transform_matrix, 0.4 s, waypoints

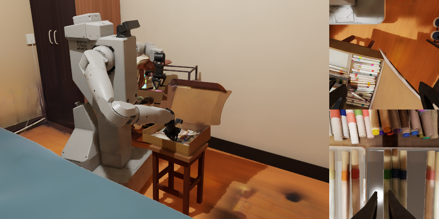R 431 7 33, 11 38 -92, 96 -27 0, 13. L 219 268 301, -3 -4 -100, 0 100 -4, 89. Camera 973 -1649 877, -33 88 -34, 94 35 0
right matrix: 0.251 0.962 0.106 0.431 0.883 -0.272 0.382 0.007 0.396 -0.003 -0.918 0.033; gripper: 0.013
left matrix: -1.000 -0.004 -0.029 0.219 -0.003 0.999 -0.042 0.268 0.029 -0.042 -0.999 0.301; gripper: 0.089

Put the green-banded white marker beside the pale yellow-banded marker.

right matrix: 0.253 0.962 0.104 0.434 0.884 -0.273 0.378 0.005 0.392 -0.004 -0.920 0.025
